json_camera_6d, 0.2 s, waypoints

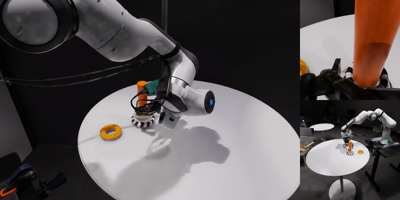R -30 26 856, -61 5 79, 73 -35 59, 88. Camera 521, -2 -87 -49
{"arm": {"position": [-0.030, 0.026, 0.856], "rotation": [-0.306, -0.936, -0.173, 0.730, -0.347, 0.589], "gripper": 0.088}}

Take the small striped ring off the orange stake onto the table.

{"arm": {"position": [-0.034, 0.034, 0.856], "rotation": [-0.302, -0.938, -0.170, 0.730, -0.342, 0.591], "gripper": 0.088}}
